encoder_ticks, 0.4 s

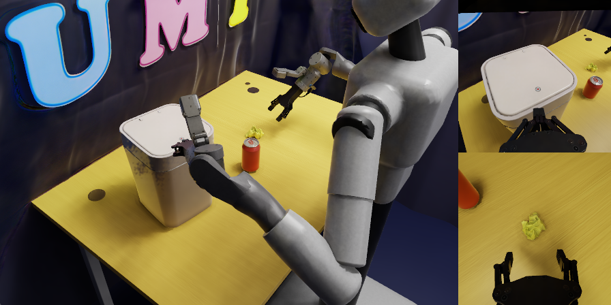R joints 15 39 -11 -79 -1 23 64, 481 -259 94, 38 58 -72, 84 -54 0, 72. L joints 25 40 -45 -125 -34 48 -51, 394 325 336, 77 -50 -41, -54 -84 0, 0. Camera -201 900 956, 48 -62 -62, -79 -62 0
2213,2489,1921,1154,2038,2311,2775,72,2329,2508,1538,622,1661,2594,1472,0

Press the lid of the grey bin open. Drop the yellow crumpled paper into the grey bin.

2277,2481,1860,1211,2036,2293,2783,72,2290,2516,1576,622,1654,2614,1501,0
